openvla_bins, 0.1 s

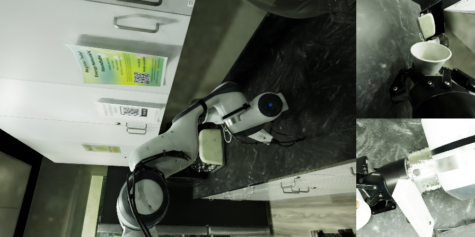R 320 -16 983, 18 7 98, -90 -40 19, 73. Camera 549, -99 -8 -14

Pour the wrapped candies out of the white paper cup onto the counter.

128 128 128 122 126 99 210
